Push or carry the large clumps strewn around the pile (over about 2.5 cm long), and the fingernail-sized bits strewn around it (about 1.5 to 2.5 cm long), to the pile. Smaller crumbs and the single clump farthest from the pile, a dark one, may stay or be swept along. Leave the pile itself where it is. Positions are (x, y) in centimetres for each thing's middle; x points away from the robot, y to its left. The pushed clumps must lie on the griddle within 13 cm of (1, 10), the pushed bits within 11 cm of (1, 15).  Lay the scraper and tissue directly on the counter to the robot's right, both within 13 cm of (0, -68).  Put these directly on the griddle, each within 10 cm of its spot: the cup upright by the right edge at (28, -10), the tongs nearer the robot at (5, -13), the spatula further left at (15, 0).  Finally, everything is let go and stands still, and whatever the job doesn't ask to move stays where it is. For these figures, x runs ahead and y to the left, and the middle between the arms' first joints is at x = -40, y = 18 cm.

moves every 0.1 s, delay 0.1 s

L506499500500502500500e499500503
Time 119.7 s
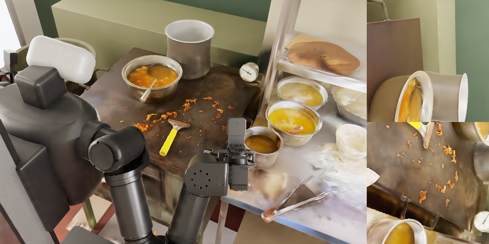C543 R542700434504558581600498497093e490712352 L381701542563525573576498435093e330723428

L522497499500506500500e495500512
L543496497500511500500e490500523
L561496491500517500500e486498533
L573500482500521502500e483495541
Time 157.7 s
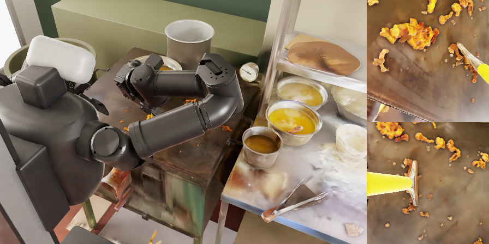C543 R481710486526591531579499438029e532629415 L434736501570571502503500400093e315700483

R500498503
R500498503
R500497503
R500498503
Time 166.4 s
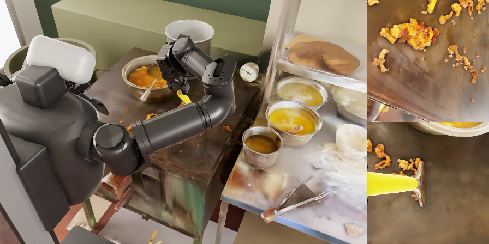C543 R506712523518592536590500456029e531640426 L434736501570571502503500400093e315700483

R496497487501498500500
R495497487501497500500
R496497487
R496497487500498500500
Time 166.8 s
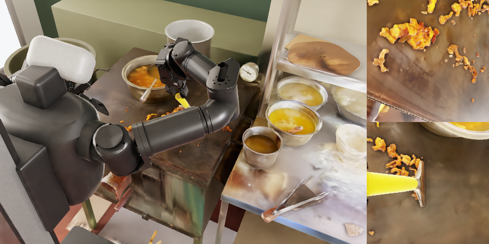C543 R503712517516592537591500459029e533640421 L434736501570571502503500400093e315700483

R498497491
R498497491501498500500
R498497488
R498497487501498500500
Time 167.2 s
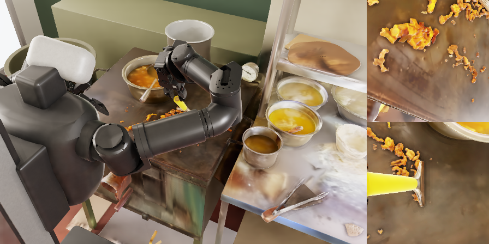C543 R502712512515592537592500461029e534641417 L434736501570571502503500400093e315700483

R497497487500498500500
R497497487500498500500
R497498486500497500500
R498498487
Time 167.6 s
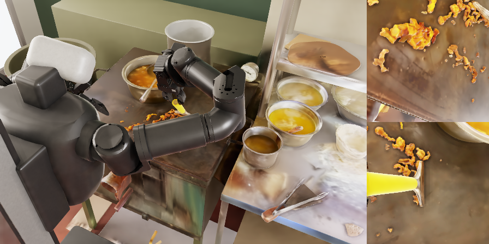C543 R501712507514592537594500465029e536641413 L434736501570571502503500400093e315700483

R498498490501499499500
R499498490501498499500
R499497491
R500497492
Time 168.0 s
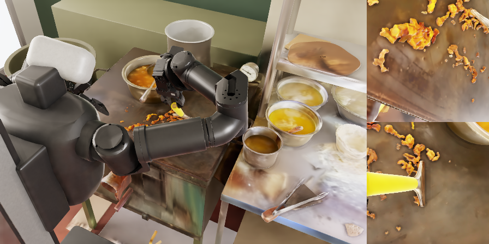C543 R500712502513592538594500467029e537642409 L434736501570571502503500400093e315700483

R499497492501499500500
R500498493
R500498494500499500500
R500497495
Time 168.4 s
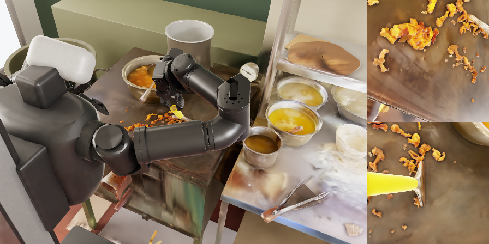C543 R499712499513592538595500468029e538642406 L434736501570571502503500400093e315700483

R500497495
R500498495501499500500
R500498496
R500498497
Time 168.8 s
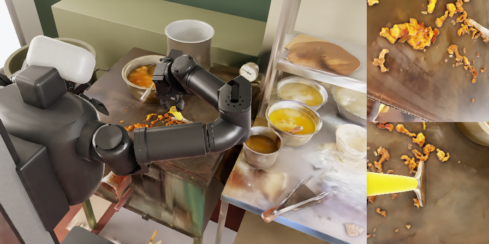C543 R499712497512592538595501469029e538642404 L434736501570571502503500400093e315700483

R500497497
R500497497500499499500
R500498498
R500498498
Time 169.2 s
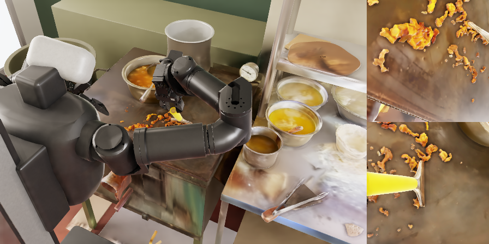C543 R499712496512592538595500470029e538643403 L434736501570571502503500400093e315700483

R501498498
R501498498
R501498498
R501498498501499500500
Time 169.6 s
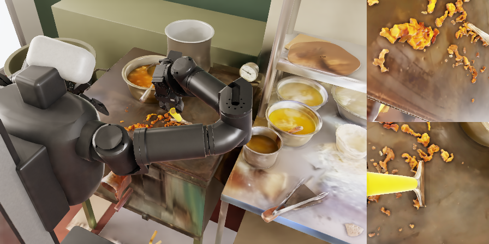C543 R498712495512592538595500470029e538643402 L434736501570571502503500400093e315700483

R501498498
R500498498
R500498498
R500498498
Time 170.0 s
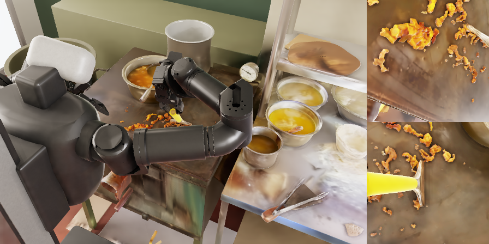C543 R498712493511592539596500471029e538643401 L434736501570571502503500400093e315700483

R500497498
R501497499
R501498500
R501498501
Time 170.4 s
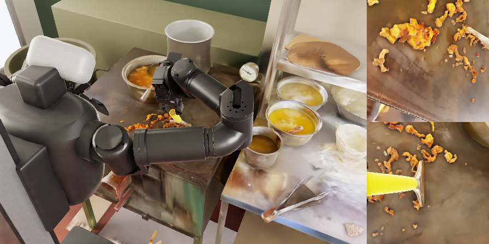C543 R498712493512591539596500471029e539643400 L434736501570571502503500400093e315700483

R501498501
R501498501
R501498501
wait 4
R501500494500499500500
R502500488
R501500485500498500500
R501500485500497500500
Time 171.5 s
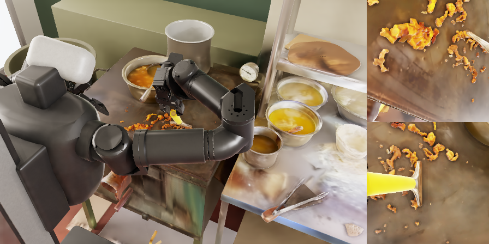C543 R499711489511591539596500472029e539644397 L434736501570571502503500400093e315700483

R501500488
R501501489
R500501489500498499500
R500501489
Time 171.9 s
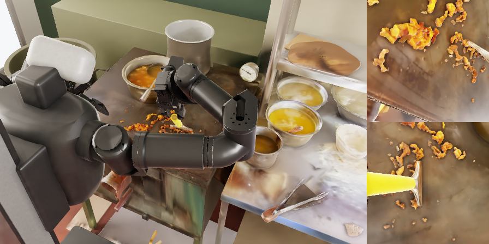C543 R500711484511591540597500474029e539645391 L434736501570571502503500400093e315700483

R501500489499498500500
R501500490
R500500492500499500500
R500501493
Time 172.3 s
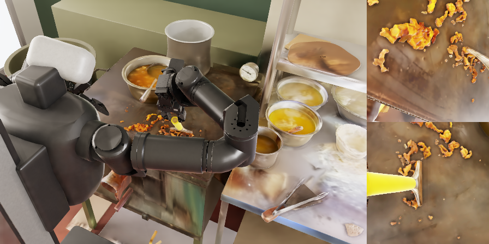C543 R500711481510591539597500475029e539646388 L434736501570571502503500400093e315700483

R501500498
R501498503
R500498505
R500498504
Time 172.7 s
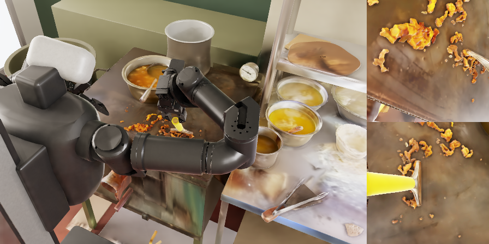C543 R501711481510591539597500475029e539646388 L434736501570571502503500400093e315700483

R500498504
R499498504
R499499503
R499499503
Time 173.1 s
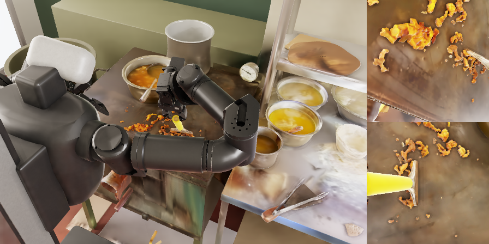C543 R501710482510591539597499475029e539645389 L434736501570571502503500400093e315700483

R499499503
R499499502
R499499502
R499499502
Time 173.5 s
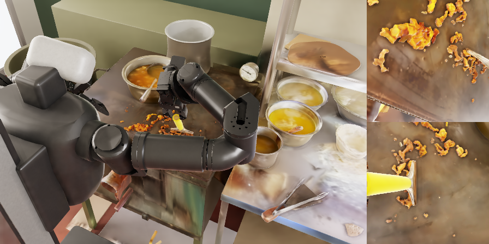C543 R502710483511591539597499475029e539645390 L434736501570571502503500400093e315700483

R499500502
R499500502
R498499502
R498499502
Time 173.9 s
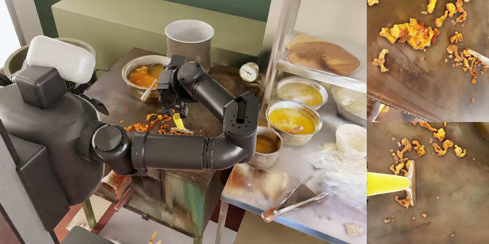C543 R502709484510591539597500475029e539645391 L434736501570571502503500400093e315700483

R499499502
R500500502
R499500502
R498500502
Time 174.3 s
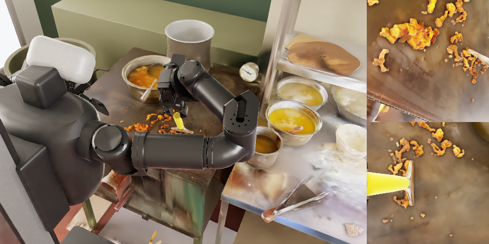C543 R502709485511591539597499475029e539644391 L434736501570571502503500400093e315700483

hold
hold
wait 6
R500499499500499500490
R500498499
